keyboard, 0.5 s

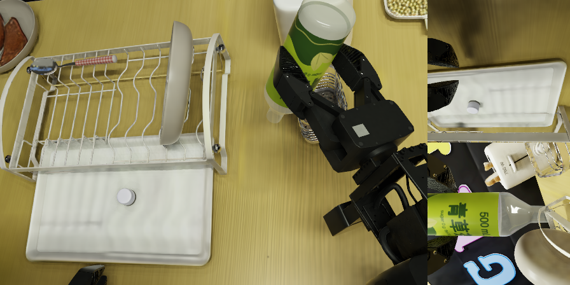R -3 451 301, -40 0 92, -82 -46 -36, 61. L -381 674 49, 7 71 70, 13 -70 70, 19. Camera 718, -24 90 37, 97 26 0

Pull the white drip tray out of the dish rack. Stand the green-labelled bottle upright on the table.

R> a13 f4 s25 k8 q1 j19 x40 L> d4 r17 w13 k5 e10 j5
